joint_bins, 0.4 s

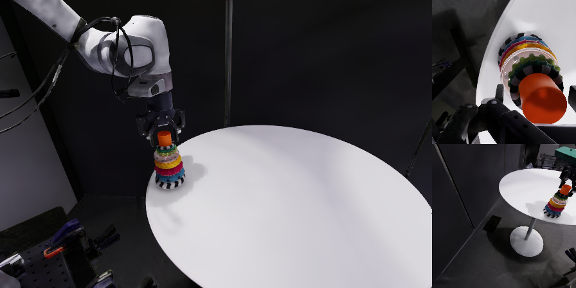R joints 23 2 -14 -134 1 137 117, 502 78 162, 0 2 -100, 95 -31 0, 74. Camera 190 -492 494, 60 64 -48, 72 -69 -2

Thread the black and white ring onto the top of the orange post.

128 101 129 141 120 89 134 217
